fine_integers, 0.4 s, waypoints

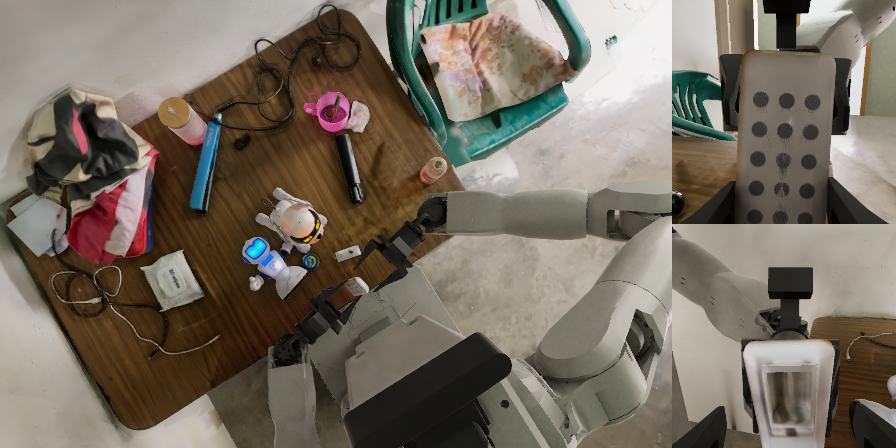R 247 -41 185, -22 98 3, 98 22 0, 64. L 240 4 152, 21 -96 17, -98 -21 0, 45. Camera 306 6 1314, 7 -4 -100, -52 -85 0
24701,-4103,18485,-10293,-12811,-10570,6438,23981,417,15153,12247,-9905,14468,4489

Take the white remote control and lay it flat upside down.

24969,-11309,18485,-11629,-14272,-9752,6537,24256,483,13953,13208,-11570,13431,0
